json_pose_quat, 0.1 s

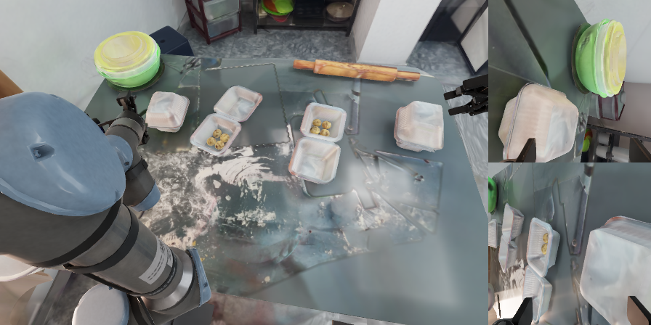R 693 -479 172, 0 79 -61, 11 -60 -79, 88. L 521 429 204, 80 36 -48, 44 20 88, 87. Camera 65 -25 781, 49 15 -86, 19 -98 -6
{"right": {"position": [0.693, -0.479, 0.172], "rotation": [0.442, -0.895, -0.050, -0.023], "gripper": 0.088}, "left": {"position": [0.521, 0.429, 0.204], "rotation": [0.279, 0.466, 0.723, 0.426], "gripper": 0.087}}

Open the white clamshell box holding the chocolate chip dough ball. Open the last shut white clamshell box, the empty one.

{"right": {"position": [0.698, -0.550, 0.166], "rotation": [0.506, -0.859, 0.066, -0.035], "gripper": 0.087}}
